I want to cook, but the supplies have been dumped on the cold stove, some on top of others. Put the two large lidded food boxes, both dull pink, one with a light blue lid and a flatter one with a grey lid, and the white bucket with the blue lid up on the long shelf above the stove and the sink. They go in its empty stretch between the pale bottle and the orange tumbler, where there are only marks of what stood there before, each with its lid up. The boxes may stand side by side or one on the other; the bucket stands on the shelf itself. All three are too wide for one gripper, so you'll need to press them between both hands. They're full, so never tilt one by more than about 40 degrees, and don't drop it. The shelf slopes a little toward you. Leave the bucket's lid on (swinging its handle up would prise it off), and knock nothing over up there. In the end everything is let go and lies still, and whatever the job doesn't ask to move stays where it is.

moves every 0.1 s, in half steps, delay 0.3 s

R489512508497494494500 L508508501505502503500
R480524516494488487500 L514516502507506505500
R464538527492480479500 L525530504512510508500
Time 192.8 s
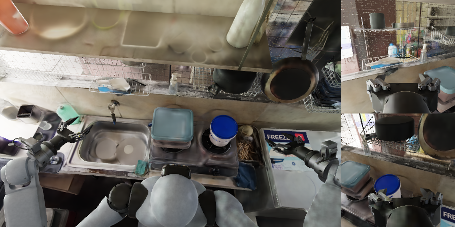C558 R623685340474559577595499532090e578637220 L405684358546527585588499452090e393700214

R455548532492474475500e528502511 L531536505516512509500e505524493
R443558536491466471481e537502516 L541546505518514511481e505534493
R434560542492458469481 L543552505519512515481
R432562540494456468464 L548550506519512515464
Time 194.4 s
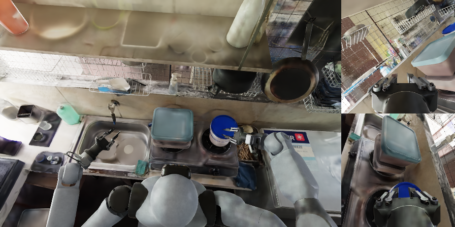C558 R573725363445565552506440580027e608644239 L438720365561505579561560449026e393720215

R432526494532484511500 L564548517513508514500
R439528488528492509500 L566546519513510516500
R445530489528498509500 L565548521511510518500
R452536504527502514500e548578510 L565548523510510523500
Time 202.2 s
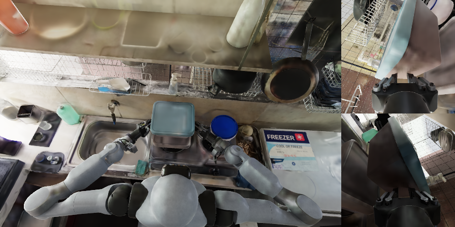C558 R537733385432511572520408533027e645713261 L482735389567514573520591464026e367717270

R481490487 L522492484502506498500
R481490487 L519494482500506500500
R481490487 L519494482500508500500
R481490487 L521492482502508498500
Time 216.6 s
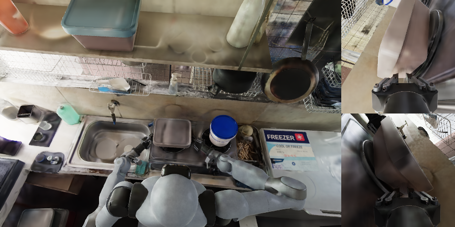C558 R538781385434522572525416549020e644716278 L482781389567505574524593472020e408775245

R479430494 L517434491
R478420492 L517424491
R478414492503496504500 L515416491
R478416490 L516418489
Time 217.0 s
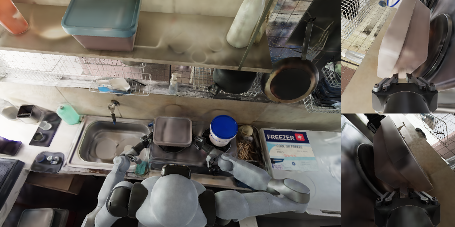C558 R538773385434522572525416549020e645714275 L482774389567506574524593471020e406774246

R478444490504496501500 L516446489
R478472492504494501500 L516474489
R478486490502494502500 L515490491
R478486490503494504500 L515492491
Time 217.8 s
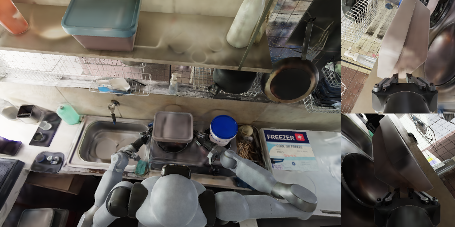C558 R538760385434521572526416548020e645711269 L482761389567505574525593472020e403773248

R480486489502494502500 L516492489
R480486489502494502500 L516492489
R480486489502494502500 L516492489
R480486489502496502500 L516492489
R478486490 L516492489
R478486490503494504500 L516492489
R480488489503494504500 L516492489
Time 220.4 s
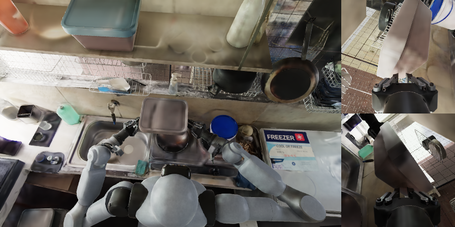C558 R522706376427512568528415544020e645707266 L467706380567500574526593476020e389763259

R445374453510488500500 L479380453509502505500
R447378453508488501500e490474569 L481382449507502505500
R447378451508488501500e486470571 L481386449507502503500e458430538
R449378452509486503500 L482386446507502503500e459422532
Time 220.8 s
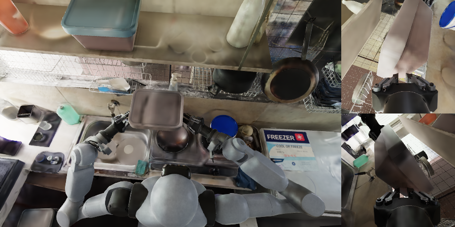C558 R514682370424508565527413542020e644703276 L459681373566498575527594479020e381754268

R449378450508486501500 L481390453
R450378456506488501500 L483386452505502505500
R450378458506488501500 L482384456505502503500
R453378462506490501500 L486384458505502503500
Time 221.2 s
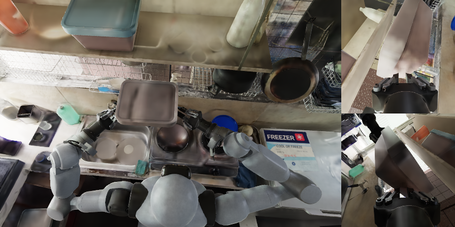C558 R506657363421505561525412541019e641695289 L451657365564496577527594482019e373740276

R453376464506490501500e461414529 L485384462
R453378464506490501500e460410515 L486384466503502504500
R456378469506492499500 L489384470
R455378473504492499500 L489384472503502506500
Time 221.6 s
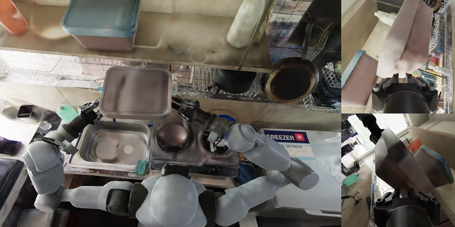C558 R499632357418502557525412540019e634681299 L443633359562494578528595485019e368721283

R453378476504492499500 L486384476
R453378478504492499500e443410490 L486382476503502504500
R451380484506494501500e437408479 L481384483
R447382489506496499500 L478386488503502506500
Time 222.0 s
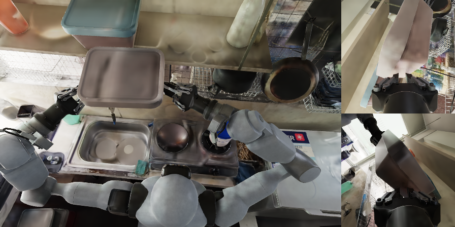C558 R492607354416501554524411538019e624664301 L437608356561493579528595486019e368700286

R429398502504498499500 L463398509e529408517
R419404512 L451408523e531416517
R414448542502502498500e413438501 L447446558500508502500
R416476564502506498500e419452504 L448476582500508502500
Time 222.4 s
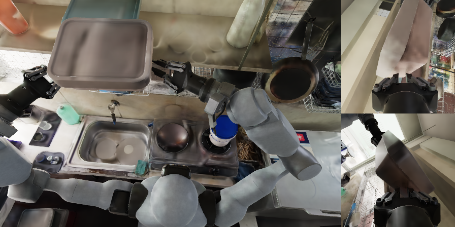C558 R483583355415499553524410536019e610648301 L428584355560493580527596489019e372681288

R436492588 L470490609498506502500
R459488601502502500500 L492484615498506502500
R484486617 L517484617499506504500
R490488616 L521482620
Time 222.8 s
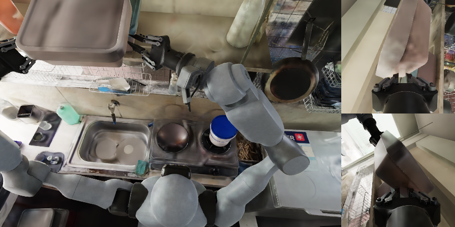C558 R469575368417499556524409534019e594639304 L413577372561492579527596489019e377670293

R494488605 L527484607
R496490594 L529488594
R494496572 L527492572
R492500560 L527496560
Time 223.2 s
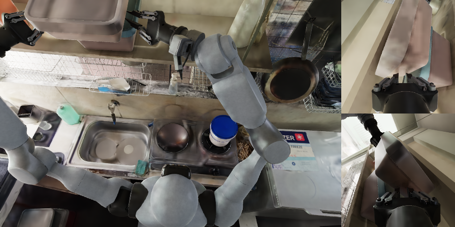C558 R469572393418498557526410534019e582638312 L414574397562493578526596488019e385661302

R491506542 L524500544
R489510532 L522502535
R487512517 L522502521
R485512509 L522502510e504494499
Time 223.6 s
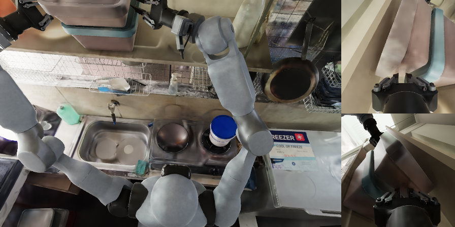C558 R471572408418498558526410534019e574639317 L415574412562494578526596488019e392656309

R486510500 L521502502e499496494
R483510497 L518506501
R483508493 L518502497
R484504489 L517498495
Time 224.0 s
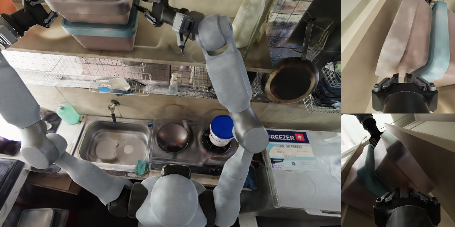C558 R471573412418498558526410534019e572640319 L416575416562493578526596488019e394655311

R484502489 L519498495
R484502489 L519498495
R486502488 L519498495
R486502488 L519498495
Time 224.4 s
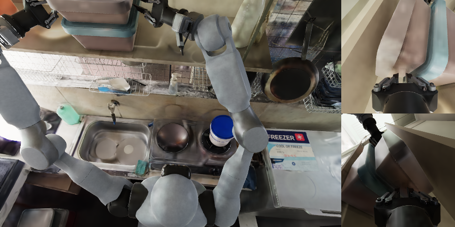C558 R471574412418498558526410534019e572641319 L415576416562493578526596488019e393655310

R484502491 L520496497
R484502491 L520496497
R484502491 L519498495
R486502490 L517498495
R486502490 L517498495
R486502490 L517496495
R486502490 L517496495
R495502495 L508498499
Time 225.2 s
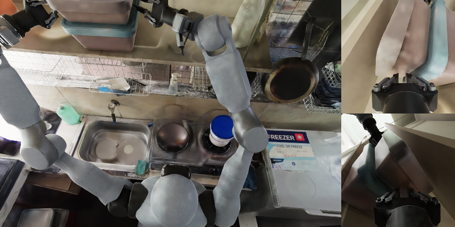C558 R471574412418498558526410534019e572641319 L416576416562493578526596488019e394655310

R506500499 L496498501
R516500501 L488498500
R525498502 L478496500
R527506489502498498500 L470506491
R525512479504494497500 L467518484504500497500
R530526462507490495500 L462534466506504499500
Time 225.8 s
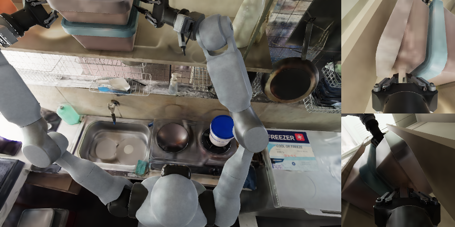C558 R472574412417499556525409534019e575641319 L415576415564494576523596488019e394655311

R536538451509486492500 L461546454509504503500
R552552436515484491500 L465560439511506504500
R558564427517482493500 L474574432511510506500
R568574425519482495510 L494582432509512506510
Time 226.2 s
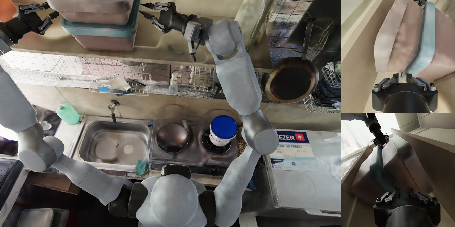C558 R479578404413499550519407531019e587645317 L408582410566491575524597491019e386663307

R570582427524484496510 L513586437508512509510
R575588432526488499518 L545588445506512511518
R576590438527490501513 L565590452504512509513
R576590448525492504517 L587590462500514512517
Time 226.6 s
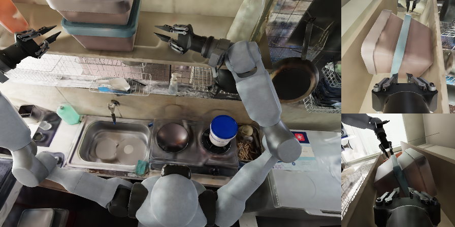C558 R493592389408494538513402517027e610657312 L406598396572489569519598496027e374681298

R578586458526496508511 L598588470498514513511
R576586468524498508513 L608586479498512511513
R575586475520500509509 L607586483496512511509
R576584484518504509505 L605588487496510513506
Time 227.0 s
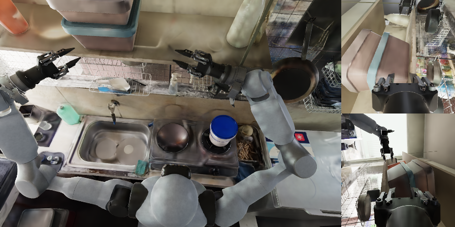C558 R510608377406483531517401497047e630675301 L422615388579494561511599497047e369696292

R579584490516508507500 L604586492498508513500
R581584498511510506500 L603590496496506511500
R582584502509512506500e524568431 L603590498496506511500
R585584511507514507500e518562428 L602590500496506513500
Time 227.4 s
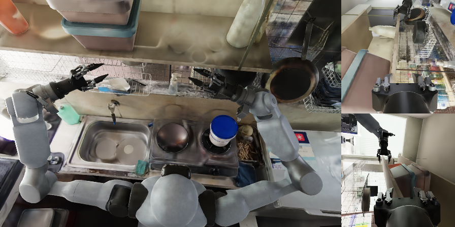C558 R527624373409472530523404481055e640691288 L444631384583500555503600495055e368702289

R586582515507516507500 L600592505496504511500
R587582523503520506500 L601592509498504511500
R588584527499522506500 L601594511498504513500
R590584529499522504500 L599594511496502511500
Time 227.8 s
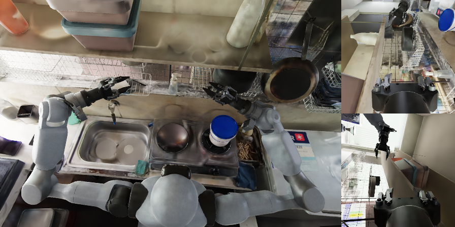C558 R544640374413465536525408471055e645703273 L466648385585507552496600493055e368704288

R591588531499522504500 L599594511496502511500
R594588528498522502500 L597598507497502509500
R594594526496522501500 L594600506497502507500
R600594523496524501500 L594604502497504505500
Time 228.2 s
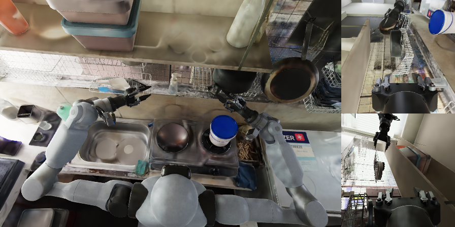C558 R562657379421462548524409466055e645708259 L487667387585514551488599492055e368701291

R599596519496524499500 L593602500499504504500
R600598513495522497500 L587604497498504502500
R599600509495522495500 L586604493
R598602503495520493500 L579606490500504498500e526498566
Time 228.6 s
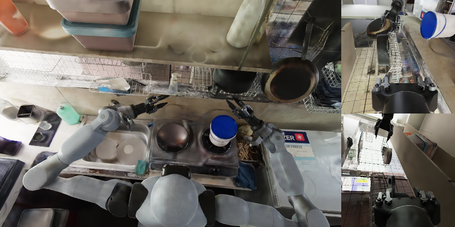C558 R581676383430462560518408464055e643709249 L506686388585517549485599493055e371695299

R597602499495520493500 L578606484499506496500e529506572
R594606493492518491500e494480479 L576608482499506492500
R589610488490516490500e495478485 L576608481499504492500
R580614482488514490500 L571616477497502492500
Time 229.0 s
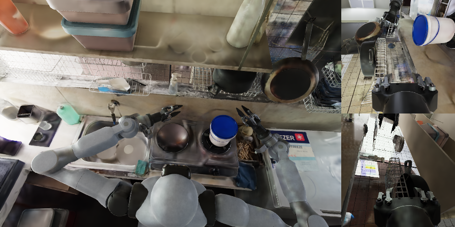C558 R600696384437467570509407464055e642708242 L524705387587514547487599494055e377693313

R571618477486512490500 L572616473496500491500
R556624470484508491500 L570618471494498487500
R542626464483504493500 L568618470493496485500
R526614465481500495500 L554608474494494487500
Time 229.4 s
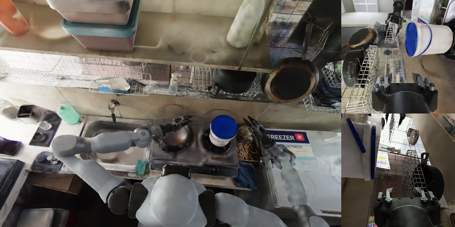C558 R614718380441477577500404471055e641705240 L540726382589507546495600495055e388698331

R514598467483498495500 L544592474494494489500
R505574473487498496500 L529568483496494491500
R502560475487498496500e502484510 L522554486497494492500
R499540484491498497500e502484510 L513536496497494496500e538518522
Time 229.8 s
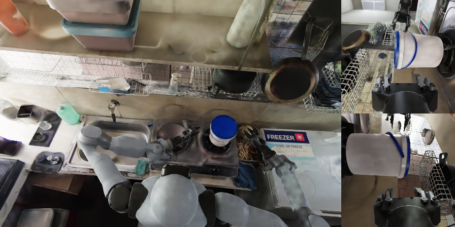C558 R619741373440489579496402482055e641703240 L552746375587498548507599492055e403712346

R500526490 L510524498e536496522
R501512496 L502512502
R504506497 L497506507
R504504499 L497502507
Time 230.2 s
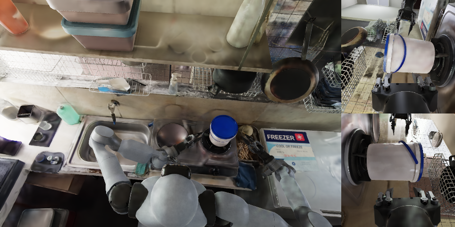C558 R619749369438494578495401488055e641702241 L556753372586496551511599490055e410720351

R504504499 L497500507
R502504500 L497500507
L497502507
L497502505
hold
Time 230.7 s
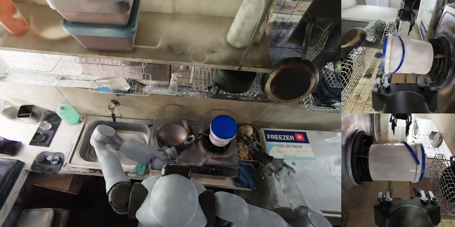C558 R619750369438494579495401488055e641702241 L556754372586496551510599490055e412719352

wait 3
R490498512 L512498510502500498500
R480496524 L524498518
R463490543 L543496527e552484527
R453488555 L555494537502500500500e567478533
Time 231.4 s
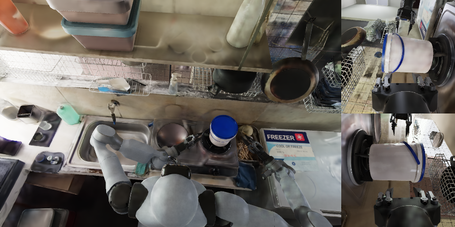C558 R619751370439495579494401489055e642702242 L556754374586496551511599491055e414719353

R457488544 L550492528
R469488530 L536496522
R479492518 L526498512
R479492510 L523498506e537476514
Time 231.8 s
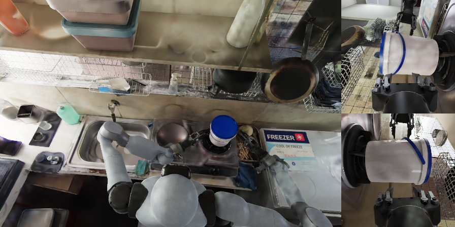C558 R611750379439495579494401489055e643703245 L566754380586494551511599492055e422717357

R483494505 L518500501e537470516
R482496503 L518496497
R482496501 L516500499
R478496500 L520500497
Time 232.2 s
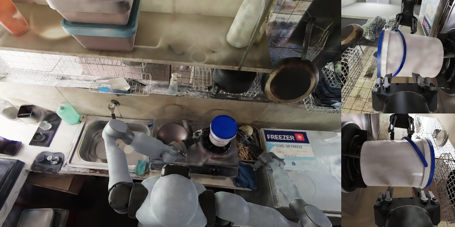C558 R608750381439495579494401489055e643704247 L570753382585494552511599492055e428715359

R479494498 L517494493e528478509
R477492498 L514490487e526470508
R477482498 L514480485
R477472498 L513470483
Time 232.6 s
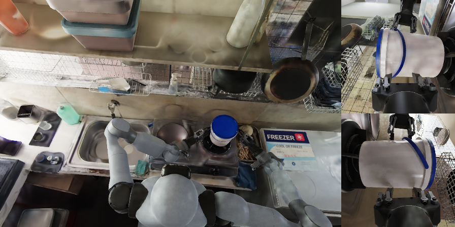C558 R608750381441495580493401489055e643704246 L571754384584495553511599492056e431713360

R475458498 L511458484
R473450499502494502500 L509448484
R475444496502494502500 L512440486e504454499
R475440496502494502500 L512438486e506448499
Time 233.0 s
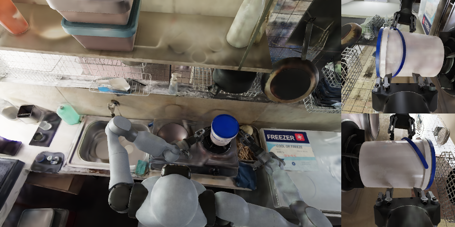C558 R608747382441496581493401490055e642703244 L572751384585496553510599492056e433707361

R477458498502494502500e497488494 L513456481502506498500
R475480498502494502500e501490506 L513480481500506498500
R475496496500494502500 L511490484
R475494496503494504500 L511490484
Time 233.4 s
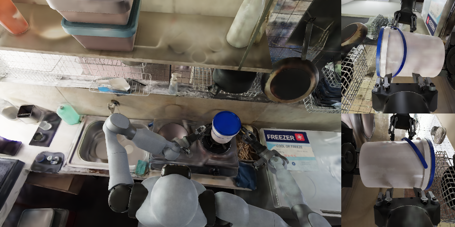C558 R608737382441495581492401489055e641702241 L572742384585496553510599492056e432701360

R475492496503494504500 L510488486
R475496498 L510488486
R475494498 L510490486
R475494498 L512490486
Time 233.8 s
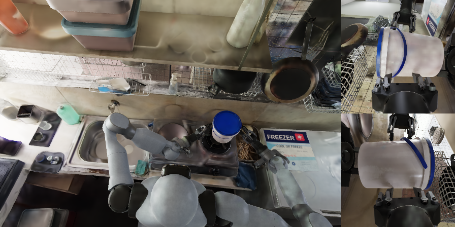C558 R608738381441495581493401488055e641701241 L572742384585496553510599492056e432700360

R475496498 L511490484
R475494498 L511490484
R475494498 L511490484
R475494498 L511490484
R475494498 L512490486
R460488501 L496482487501502496500
R444480504 L478476490
R418466506502494502500 L454464494502500498500
R404456507502496502500 L438452497502498500500e442446472
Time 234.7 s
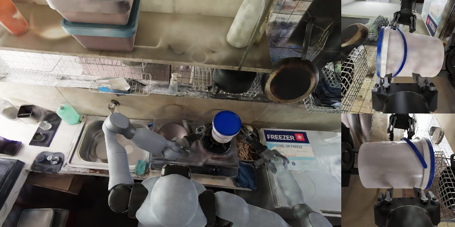C558 R607738382441495581493401489055e641701241 L571741384585496553510599492056e430698359

R383442506505494503500 L420440498502498500500e423434457
R369432507505492505500 L408432496502498500500
R365424506505492505500 L404428497502496500500
R369420503505492503500 L403426493502496500500
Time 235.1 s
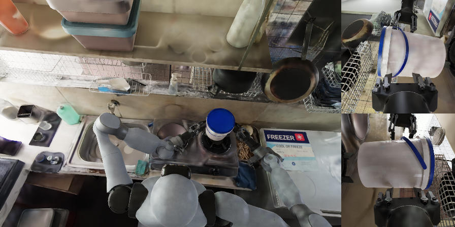C558 R593731385442495581493401489055e641701241 L556734386583496556510599493056e417691353

R372416498505492503500 L407420490502496500500
R373414494507492503500 L409416490502496500500
R378410489507492503500 L414410487504498499500
R382408486505492503500 L418408484506498499500
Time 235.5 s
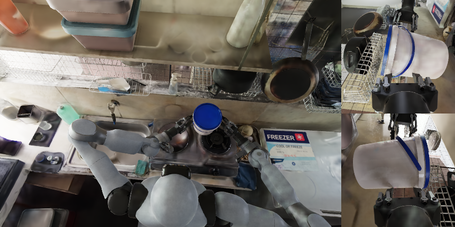C558 R571718388442493581495401488055e642703243 L534721387579497561509599493056e396682334

R389404479506492501500 L425402479506496499500
R394400472506492501500 L430400474
R404394462507494503500 L441392464506500499500e446594388
R411392455508494501500 L446388461506498499500
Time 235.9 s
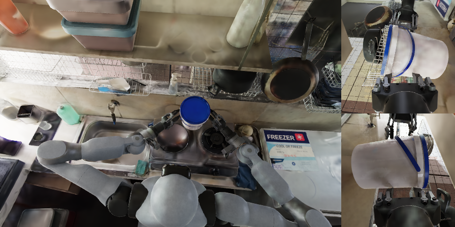C558 R552702388442491581497401487055e644706251 L515705387576498565508600494056e377685308

R423386445508494501500 L458382448506500499500
R434384438508494501500 L467380441508500499500
R445382429508496501500 L480376434510500500500
R454384423508498501500 L488378431508500501500
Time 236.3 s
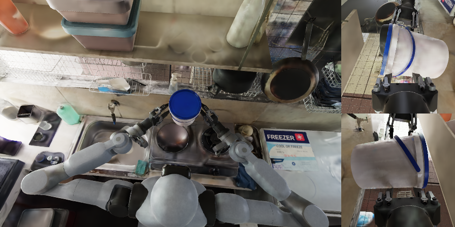C558 R539682383443490582498401486055e645708259 L502686382574499567508600494056e368700290

R460384422508498501500 L494376432508502501500
R464384423508496499500 L498376433509500503500
R467380429508494499500 L501376439509498503500
R472378436506496501500e491466585 L506374442509500503500
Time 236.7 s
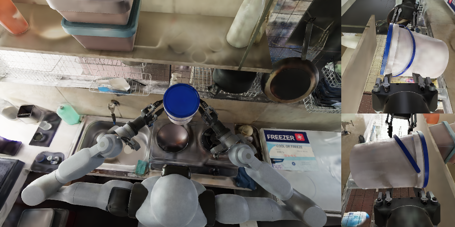C558 R534660372446487583500401484055e645706267 L497663370573497569508600496056e367703286

R474378444506496499500e485454590 L507374448507500503500
R474376448508494499500 L508372452507498503500
R480376455506494499500 L513374457505496503500e527408505
R482376458504494499500 L515374461505496503500e533408504
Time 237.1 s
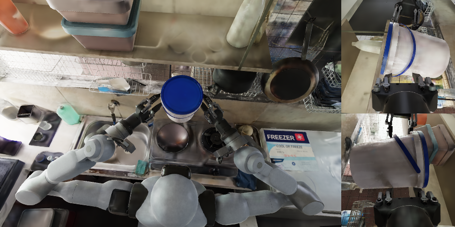C558 R533636362448485584501402483055e643699280 L495638361570496571507600498056e370689287

R486376468504496501500 L520372466504498501500
R488376476504496499500 L520374474504498501500
R492378491504498499500 L523376492505498503500
R494380503504502501500e462418513 L528376507505498503500
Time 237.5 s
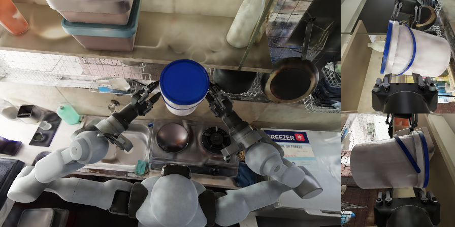C558 R533610357448482584502402481055e638686291 L496612356566496575506600500056e376671286

R502406534502510502500e463430507 L534402545
R507428560502514500500 L538424575
R506466582500516498500 L538460603499504504500
R508484592500518500500 L542480610501506504500
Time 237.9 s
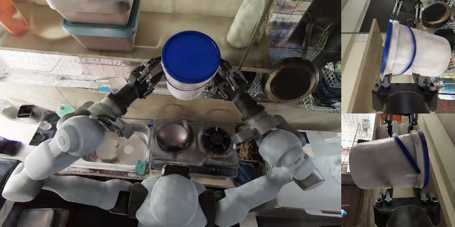C558 R537586360454479586504402478055e631672296 L499588359564494576506600503056e386655287

R505494599500514500500 L539492617
R504494603500512498500 L537492615
R501492597500506498500 L534492602
R495492588 L528490589501504504500
